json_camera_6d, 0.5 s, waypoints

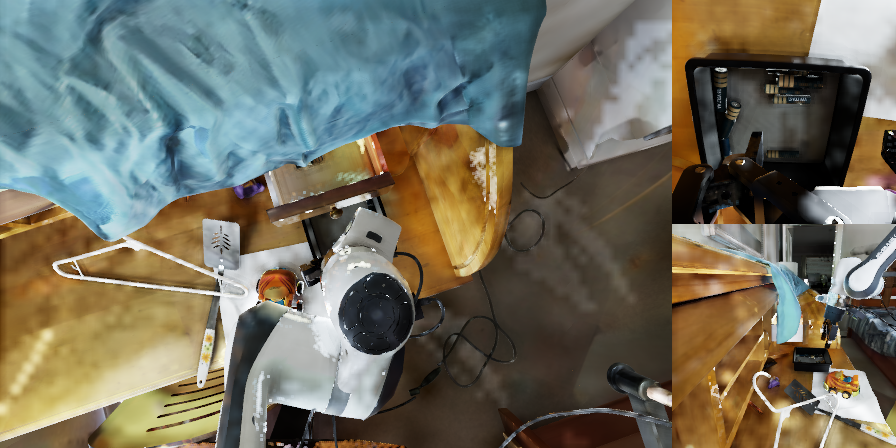R 9 52 650, -8 -9 99, -93 36 -4, 80. Camera 773, 0 -10 -99
{"arm": {"position": [0.009, 0.052, 0.650], "rotation": [0.350, 0.930, 0.109, -0.933, 0.356, -0.044], "gripper": 0.080}}

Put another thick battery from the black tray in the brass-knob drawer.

{"arm": {"position": [0.021, 0.059, 0.705], "rotation": [0.332, 0.941, 0.059, -0.942, 0.334, -0.032], "gripper": 0.080}}
